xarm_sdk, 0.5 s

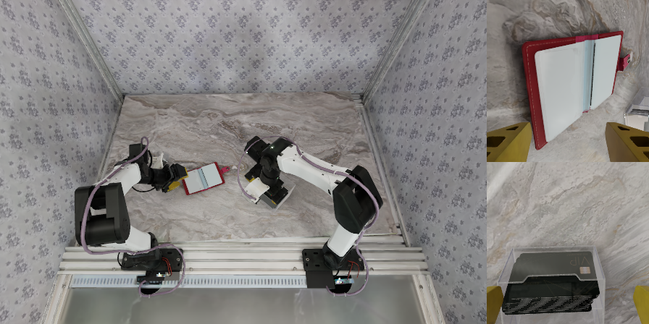R 216 -74 90, -6 11 -99, 69 73 4, 92. L 275 228 57, 26 -63 -73, 27 -67 69, 50. Camera -167 -1 955, 50 0 -87, 0 -100 0
right.set_servo_cartesian([216.4, -73.8, 90.2, 177.7, -6.5, 136.9])
right.set_gripper_position(845)
left.set_servo_cartesian([274.7, 228.1, 57.3, 136.6, -0.2, 22.4])
left.set_gripper_position(457)

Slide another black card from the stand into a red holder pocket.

right.set_servo_cartesian([212.5, -84.0, 83.2, 180.1, -3.3, 137.5])
right.set_gripper_position(850)
left.set_servo_cartesian([274.9, 228.6, 57.5, 136.5, -0.3, 22.4])
